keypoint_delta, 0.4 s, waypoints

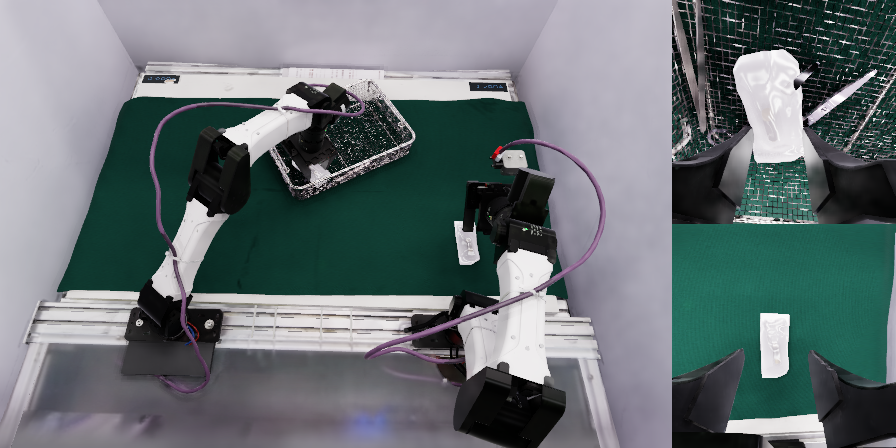R 315 738 398, 7 69 72, 100 -7 -4, 64. L -53 844 586, -15 97 18, 79 1 61, 49. Camera 869, 0 89 45, 100 0 0

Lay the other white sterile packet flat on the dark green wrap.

R500500500504499498495500499 L492470505495495502527503525
